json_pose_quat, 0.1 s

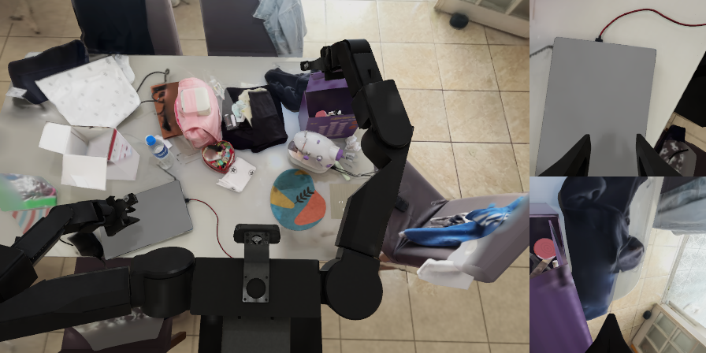R 693 -217 293, 45 6 -89, 88 14 46, 0. L 195 396 211, 21 -38 -90, -87 -49 1, 34. Camera 2 -17 1172, 32 0 -95, 2 -100 0
{"right": {"position": [0.693, -0.217, 0.293], "rotation": [0.159, 0.632, 0.738, 0.174], "gripper": 0.000}, "left": {"position": [0.195, 0.396, 0.211], "rotation": [0.114, 0.842, -0.492, 0.189], "gripper": 0.034}}

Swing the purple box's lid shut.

{"right": {"position": [0.689, -0.217, 0.293], "rotation": [0.158, 0.631, 0.739, 0.175]}, "left": {"position": [0.195, 0.395, 0.211], "rotation": [0.114, 0.842, -0.492, 0.190]}}
